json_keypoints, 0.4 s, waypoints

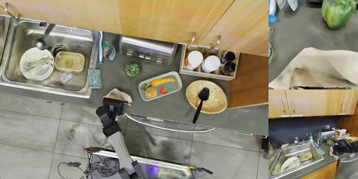R 437 257 30, 79 -3 -61, -2 -100 2, 58. Camera 357 123 1474, 12 3 -99, 16 -99 -1
{"arm": {"points": [341.7, 260.3, 102.8, 437.9, 295.5, 29.2, 435.9, 218.0, 30.4]}}

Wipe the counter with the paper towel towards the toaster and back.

{"arm": {"points": [332.6, 261.1, 103.1, 425.3, 277.4, 26.5, 425.3, 241.2, 27.3]}}
